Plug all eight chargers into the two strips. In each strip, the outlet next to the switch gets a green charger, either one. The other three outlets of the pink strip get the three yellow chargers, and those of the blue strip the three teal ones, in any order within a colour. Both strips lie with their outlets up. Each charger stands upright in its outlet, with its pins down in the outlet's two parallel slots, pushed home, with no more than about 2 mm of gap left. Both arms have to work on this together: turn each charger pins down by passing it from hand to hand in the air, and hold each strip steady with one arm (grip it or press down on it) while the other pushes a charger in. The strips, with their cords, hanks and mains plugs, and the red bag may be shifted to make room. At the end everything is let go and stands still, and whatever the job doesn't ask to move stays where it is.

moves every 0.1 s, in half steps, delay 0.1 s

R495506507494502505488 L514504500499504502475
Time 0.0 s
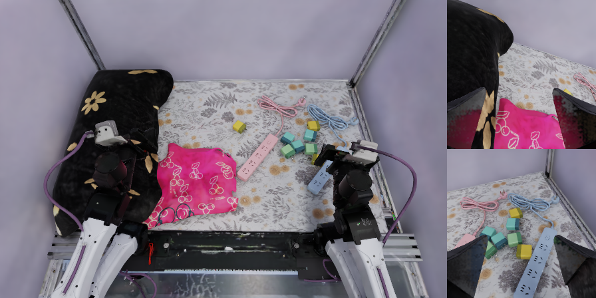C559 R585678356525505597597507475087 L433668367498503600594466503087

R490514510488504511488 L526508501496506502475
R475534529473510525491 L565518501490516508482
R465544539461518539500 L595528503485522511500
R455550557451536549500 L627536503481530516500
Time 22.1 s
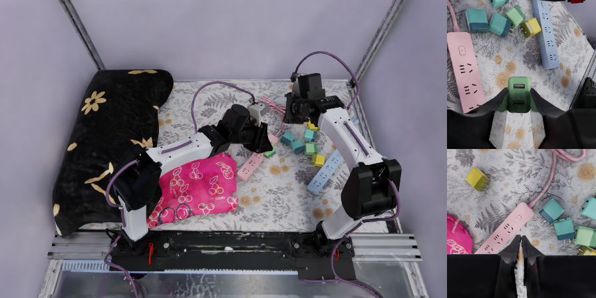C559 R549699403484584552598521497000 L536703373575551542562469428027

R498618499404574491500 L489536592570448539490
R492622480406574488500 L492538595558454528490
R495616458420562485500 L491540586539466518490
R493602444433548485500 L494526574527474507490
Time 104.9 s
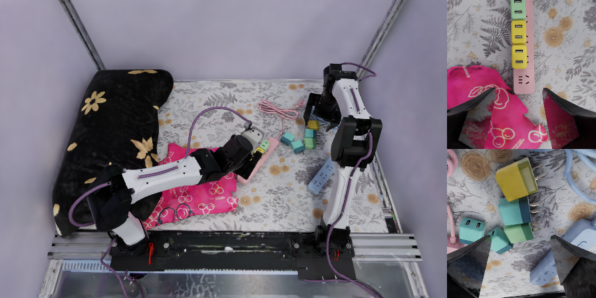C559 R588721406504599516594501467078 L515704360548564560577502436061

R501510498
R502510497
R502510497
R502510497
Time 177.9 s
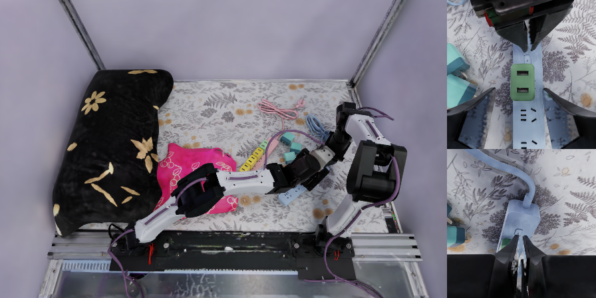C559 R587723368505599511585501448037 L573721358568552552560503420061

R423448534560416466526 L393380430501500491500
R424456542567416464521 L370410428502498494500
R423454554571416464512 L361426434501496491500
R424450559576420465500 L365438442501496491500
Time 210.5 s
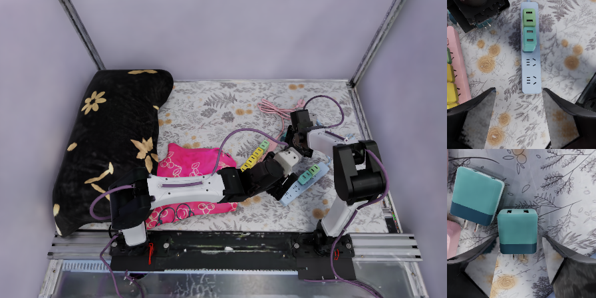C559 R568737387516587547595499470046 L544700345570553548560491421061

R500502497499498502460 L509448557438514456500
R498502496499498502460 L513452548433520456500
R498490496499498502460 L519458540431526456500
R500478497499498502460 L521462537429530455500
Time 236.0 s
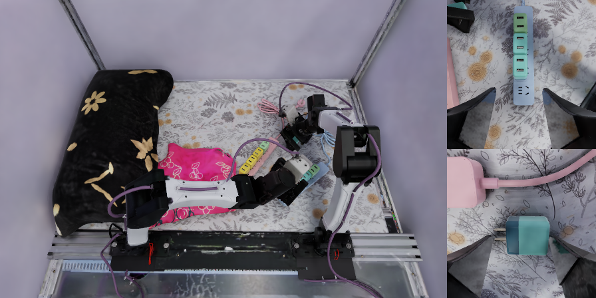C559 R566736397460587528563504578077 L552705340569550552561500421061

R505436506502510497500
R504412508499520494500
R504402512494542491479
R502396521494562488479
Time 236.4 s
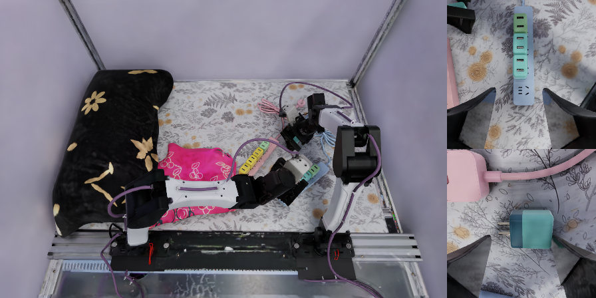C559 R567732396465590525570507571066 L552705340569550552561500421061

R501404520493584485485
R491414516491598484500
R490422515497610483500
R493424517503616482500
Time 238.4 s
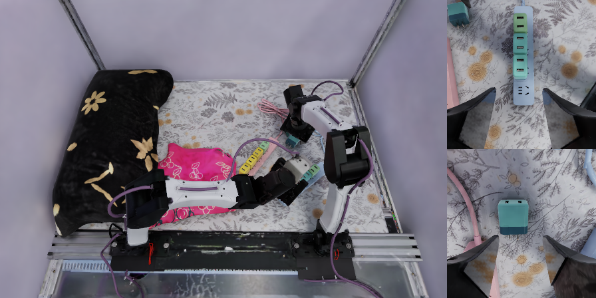C559 R567726397530591531578495438058 L552705340569550552561500421061

R495464518518504495500
R497468515514504498500
R500480510508502499500
R503492507
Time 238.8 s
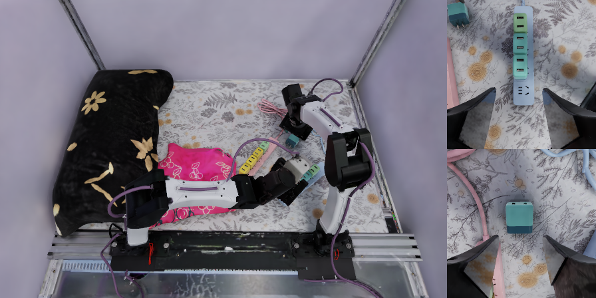C559 R566721399532587537577499437058 L552705340569550552561500421061

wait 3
R498506499
R498512499
R496530495
R496548492
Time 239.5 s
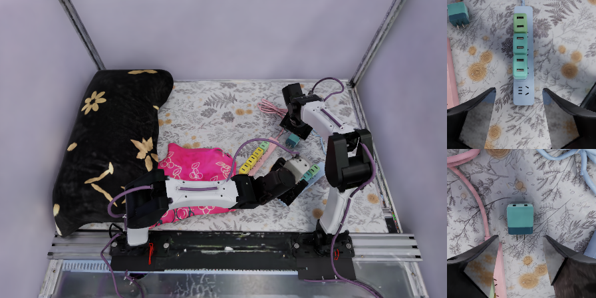C559 R566722399532587538577500437058 L552705340569550552561500421061

R496568485
R495578487
R493576493
R494572498
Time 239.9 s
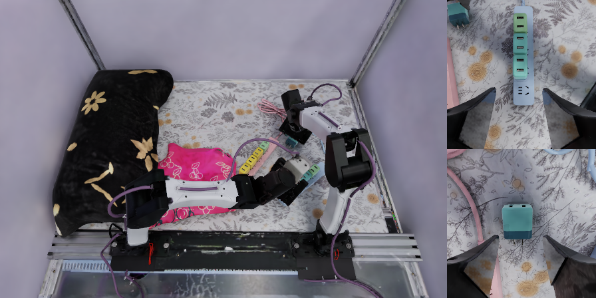C559 R566728397532587538577500437058 L552705340569550552561500421061

R494564498
R496556495
R497546493
R499538492493500500500
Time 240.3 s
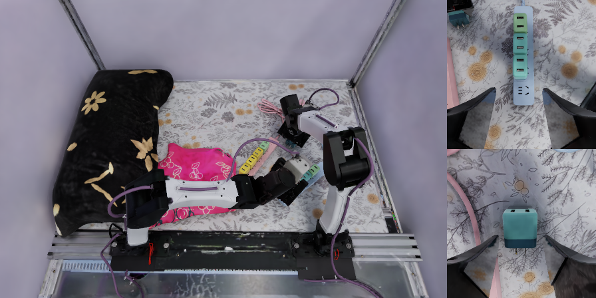C559 R566732399531586540577501437058 L552705340569550552561500421061

R498536489493500500500
R499536484491500499500
R499536484491498499500 L499500502497502500500
R500536483491498499500 L498498503
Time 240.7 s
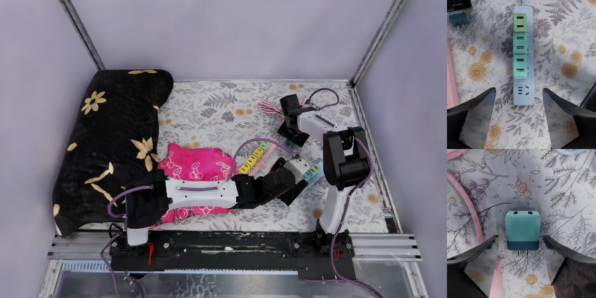C559 R566734399531586540577502437058 L552705340569550552560500420061

R499532484491498499500 L494490515485506494500
R500520490493498500500 L491482528475508490500
R497506498 L481468548457514482500
L476452559442518474500
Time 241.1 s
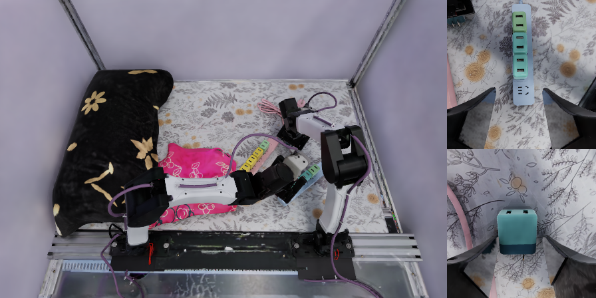C559 R566737397532587538577499437058 L551706345571553547559492420061

R498500499499500502460 L477440554432524467500
R498502499499500502460 L480434547428530464500
R498502499499500502460 L483438532425536464500
R500502497497500500460 L484450523422540465500
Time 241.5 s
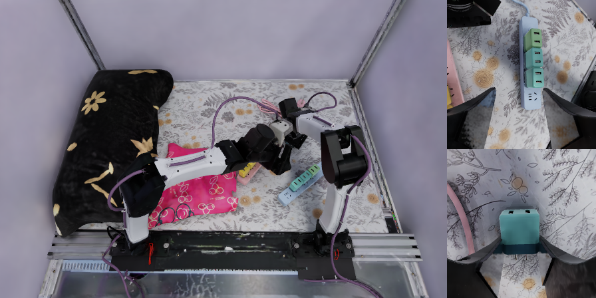C559 R566737397532587538577499437041 L546696360582551527551459425061

R498490499497500500460 L484472523418542467500
R498480499497500500460 L481496523415544472500
R500450500 L476504524413548474500
R498422503 L474494526416548470500
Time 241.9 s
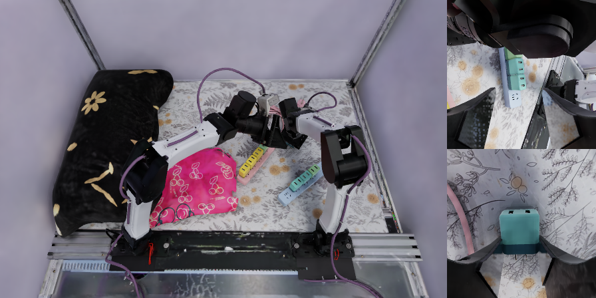C559 R566736396532588536577498437041 L544691372592540501532428439061

R496390499503492502490 L476486517426546473500
R493368493509486504490 L476482510435542474500
R491352457517466504490 L493484493453536480500
R490338434525448506490 L505488482469528485500
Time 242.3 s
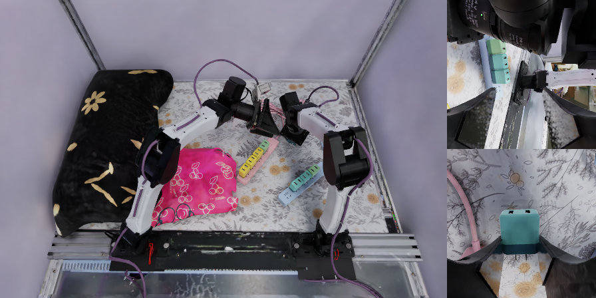C559 R566726395530588536580497440041 L540689379594525478515409461061

R484344404534426504490 L522494472482520490500
R482366380537410499490 L532500469490516493500
R479398380542402493490 L533506470493512495500
R474414391547400489490 L531512473494512498500
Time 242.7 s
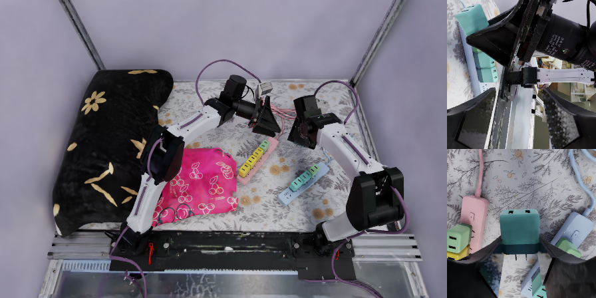C559 R565706376512582557596505472041 L544687377594519472509407466061

R473434420545412488490 L520516482494508498500
R474446443542426488490 L511516491496506499500
R477464474531448490490 L505516493496506499500
R481476492522466493490 L503518492494506501500
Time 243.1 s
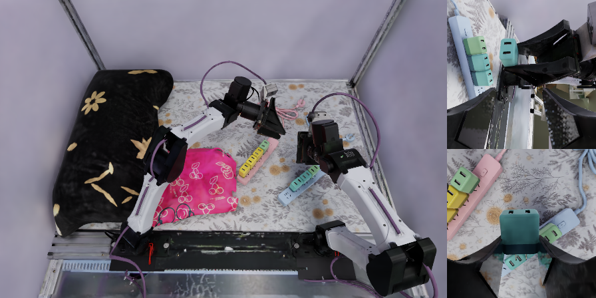C559 R563699361492570571600501510041 L546687376594519471508406466061

R483480507516480499490 L503518492494506501500
R486482512513488502490 L503518492494506501500
R489480512513492502490 L503516492494506501500
R491480513512494504490 L502510494
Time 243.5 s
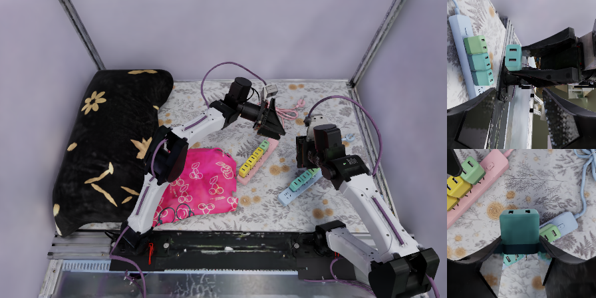C559 R563699361490570571599499514041 L546689376593519469508406468061

R491480513514494505490 L502500494
R492482511512496504490 L502494494
R494486508509498504490 L500492497
R498490506506500502490 L500496500
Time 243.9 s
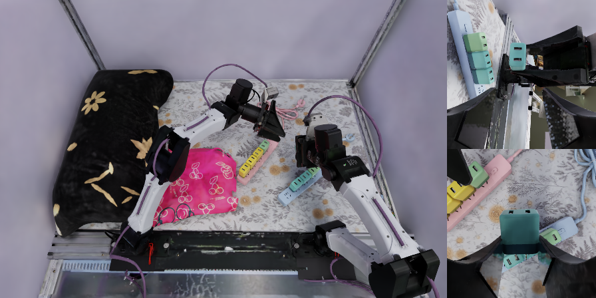C559 R562697363488566574599500516041 L546690375593518467508405469061

R499496502
hold
hold
hold
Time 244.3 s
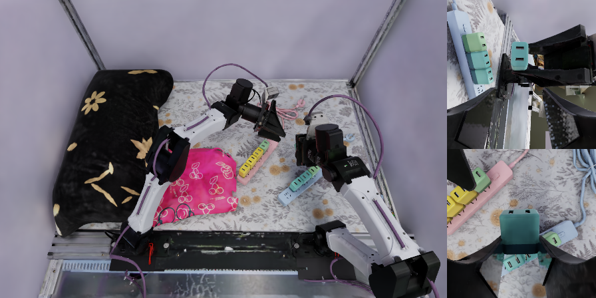C559 R562696363487565575599500517041 L546689375593518467507405469061

hold
L504500498503498500500
L509502494
L525504488504498498500
L540508481
L558514477502496497500
L569522478501494498500
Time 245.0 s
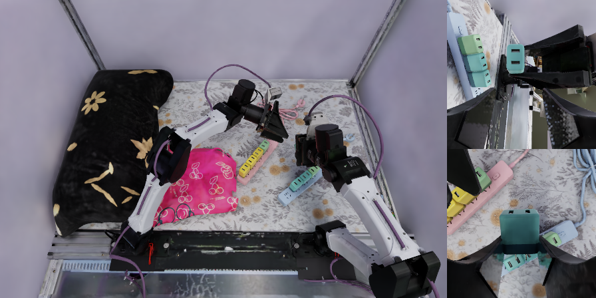C559 R561696363487565575599500517041 L550688371593517466505406467061

L572526484500492500500
L569524492502490501500
L555516502502490501481
L541510507502490501481
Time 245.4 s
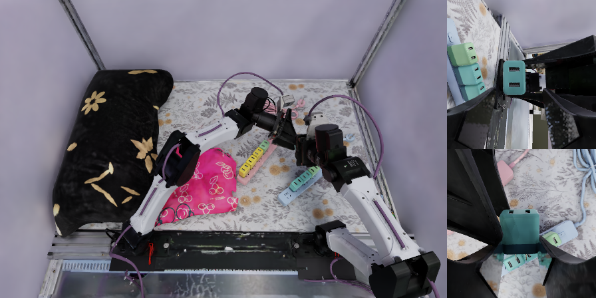C559 R561696363487565575599500517041 L561691367592516465504406467050

L526508511502490501487
L516510511500492503500
L510512510500492503500
L509512509499494502500
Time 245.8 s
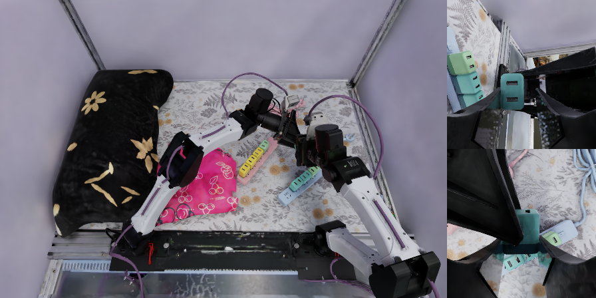C559 R562696363487565575599500517041 L563691367593516467504406466043

L507512507499494502500
L507512507499494502500
L505512506
L505512503
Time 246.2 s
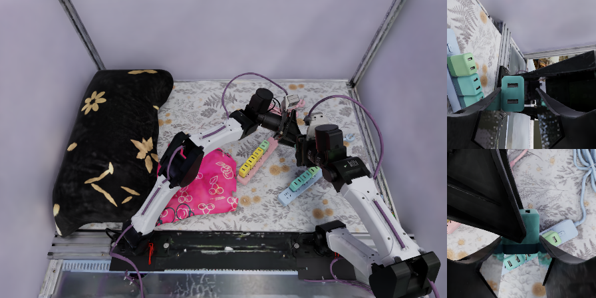C559 R562696362488565575599500517041 L563691368593516468505406466043

L503510502499498502460
L500508500499500502460
L498504499499500502470
L498498496500502500474
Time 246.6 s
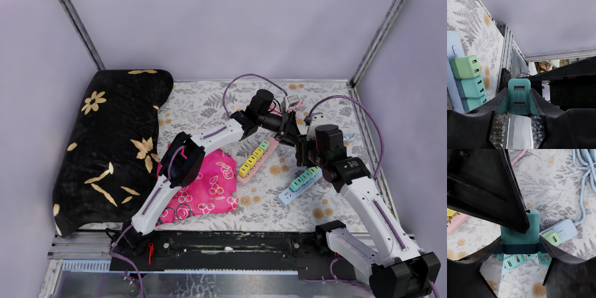C559 R562696362488565575599500516041 L564693368594517470506406467026

L498498496500502500474
L498498496500502500474
L498498496
hold
L498498496
L497498498
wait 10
L500498497
L500496497
L500496497
L500496497
hold
hold
hold
hold
hold
hold
hold
R500498503500498500520
R500498503500498500520
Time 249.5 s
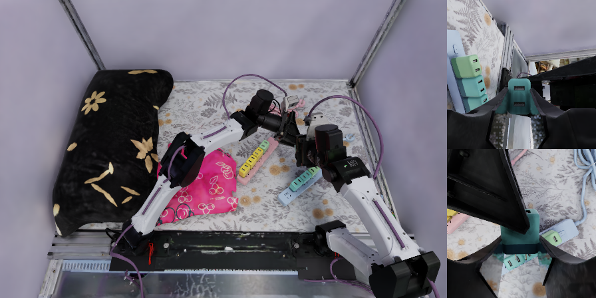C559 R562697362488566574599500516041 L564693368594517470506406467026

R500498503500500500519
R502494501 L502500504
R502492501 L505500511502492501490
R502492501 L504502512502492501490
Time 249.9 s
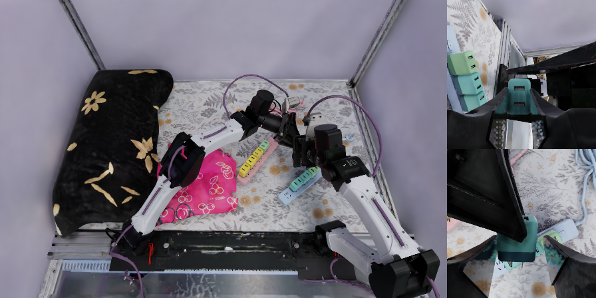C559 R561697363487566574598500517059 L563693367593516466505406467026

R502494501 L504502512502492501490
R502486490 L503500510502492501490
R504478476 L503500510502494501490
R509458452 L503498507
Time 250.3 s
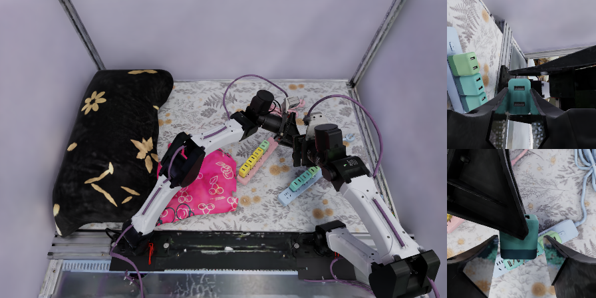C559 R562695362487565575598500517059 L564694368593517469507406467026

R513446433 L500492503
R515452430 L499492502
R517468434491500499500 L500492500
R535506468479502495500 L492494487510494502490
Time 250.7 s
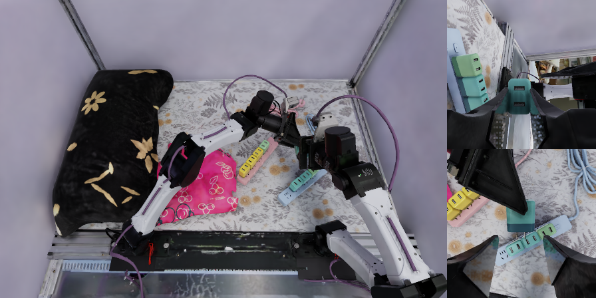C559 R563684354486561578598501518059 L564694368594518470507406467026

R552532499469502493500 L485498472521488505490
R580566536454500492500 L474504443541476514490
R592588557444494490500 L470502421562466519490
R588610562437488492460 L470508411582462526490
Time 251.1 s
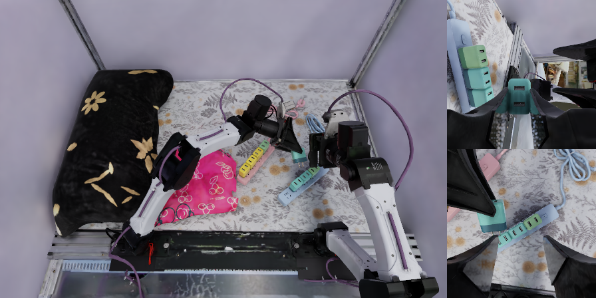C559 R575689358494574567600500510059 L559696361594528480518411458026

R578620559437484492460 L472514414594458529490
R561632542441484493460 L477532435601458537490
R550630530447486492478 L476556454601454544490
R535618517460490494483 L477572474599454550490
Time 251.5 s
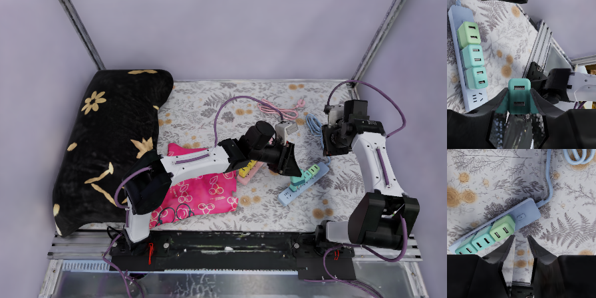C559 R587713368493594534599502515002 L556695339589544513538447424026

R528606512473492493500 L474578484597454553490
R521572505487496494500 L475574504582460547490
R517552497495498494500 L473564520570464539490
R510538485493500495500 L479560544548472526490
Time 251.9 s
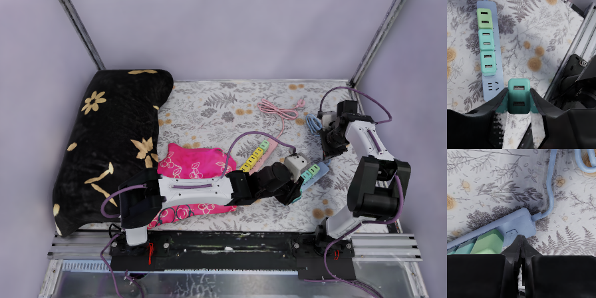C559 R589721372494595530598501517000 L554702331577550540553487416026

R507534476491500499500 L485570556532476520490
R506532475488500499500 L495572553518484513490
R505530472488500499500 L503570544510488507490
R505532469486502500500 L505558535505492503490
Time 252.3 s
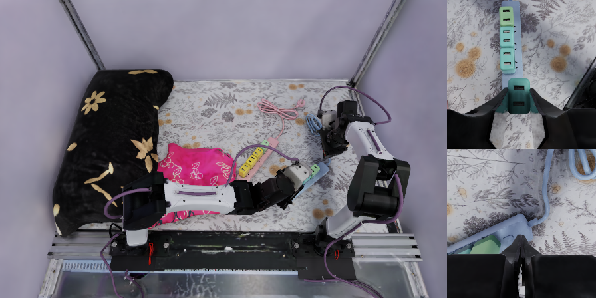C559 R589722373494595531598500518000 L552708335571550549558498418026

R505530469487502501500 L507542529504492501490
R503526471488502499500 L508532523503494500490
R502516480491500499500 L508532520
R501506491 L507534517
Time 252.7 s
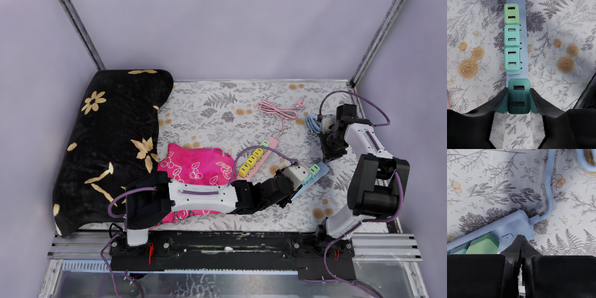C559 R590725370495596526599501517000 L552709337571550550558499419026

L507534517
L504532515
L502522511
L500504507
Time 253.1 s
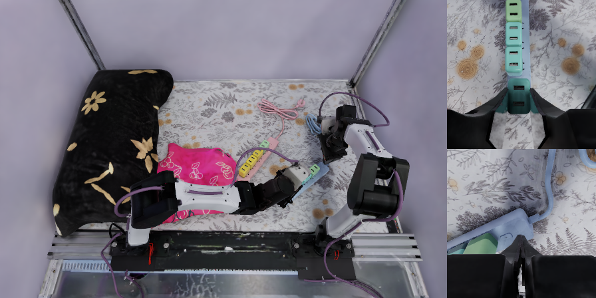C559 R590726370495596526599500517000 L553714339569551552560500420026

L500494503
L501494498
hold
hold
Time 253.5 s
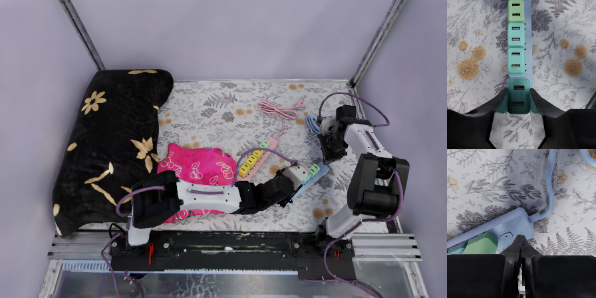C559 R590726369495597525599501517000 L553714339569550552560500420026

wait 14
R500502503 L499500502
R500506503 L499502504
R499516502 L500506507
R499528502 L500510510
R500536500 L501512513
R499544494 L502512514
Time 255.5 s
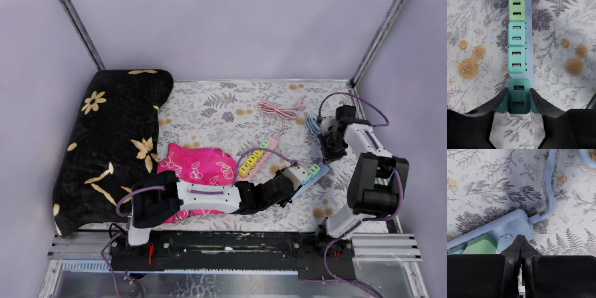C559 R590727370495596526599500517000 L552714340569550553561500421026

R498544486496502502500 L505510511
R496538485494502501500 L508508506
R498528486 L508508503
R498522486 L508508503
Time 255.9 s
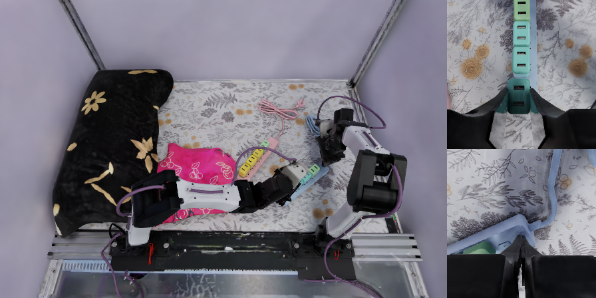C559 R590730370495597525599501517000 L552714341568550553561500421026

R498522486 L509508504
R498522486 L508508503
R498522486 L508508503
R498522486 L506510502
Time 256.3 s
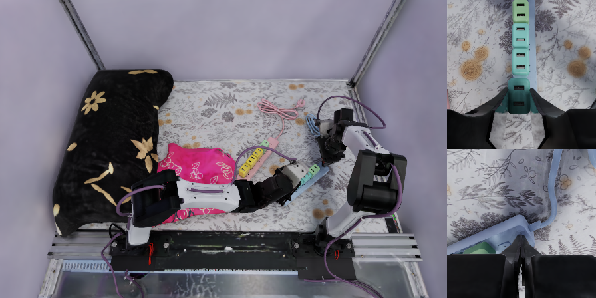C559 R590730370495597525599501517000 L553714341569550552560500420027

R498522486 L503510500
R498520486 L502504501
R498520486
R498520486
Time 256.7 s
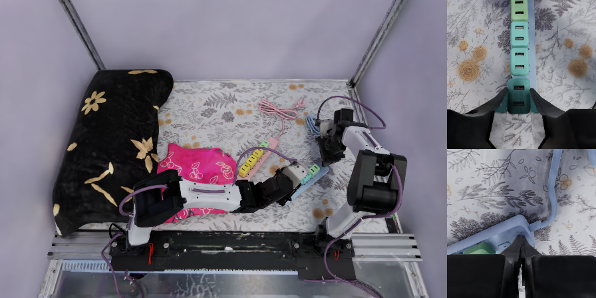C559 R590730370495597525599501517000 L553716341569550552560500420027

R498520486
R498522486
R498522486 L502498501
R498520486 L506500502
R498520486 L508502503
R498520486 L510504502
R498522486 L514504505
R498520486 L515500503
R498520486 L515500503
